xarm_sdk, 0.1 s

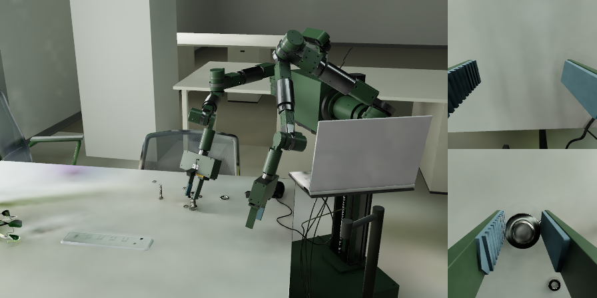R 593 130 65, 36 20 -91, 50 -87 1, 36. L 460 402 70, 27 -1 -96, -65 -74 -18, 86. Camera 1033 1675 827, -32 -88 -34, -94 34 0
right.set_servo_cartesian([593.1, 130.2, 64.7, 179.7, -24.1, 29.9])
right.set_gripper_position(353)
left.set_servo_cartesian([460.0, 402.0, 70.3, -169.6, -11.9, -43.8])
left.set_gripper_position(848)

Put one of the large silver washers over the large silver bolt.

right.set_servo_cartesian([592.1, 130.2, 42.1, 179.9, -24.3, 29.7])
right.set_gripper_position(249)
